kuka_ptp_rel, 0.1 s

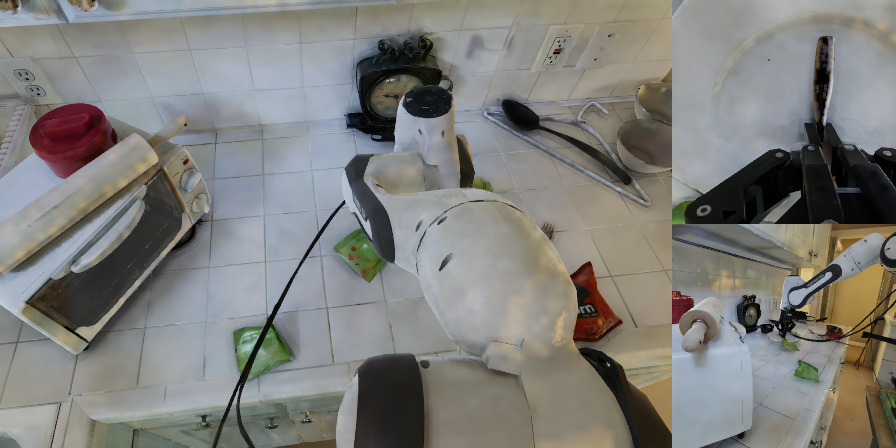R joints -29 21 10 -105 -13 136 40, 635 -253 23, 14 -15 -98, 77 64 1, 8. Camera 171 33 763, 52 -13 -84, -24 -97 0

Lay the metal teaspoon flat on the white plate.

PTP_REL {A1 0.17, A2 -0.01, A3 -0.17, A4 -0.03, A5 0.07, A6 0.04, A7 -0.03}
GRIP(0.2)
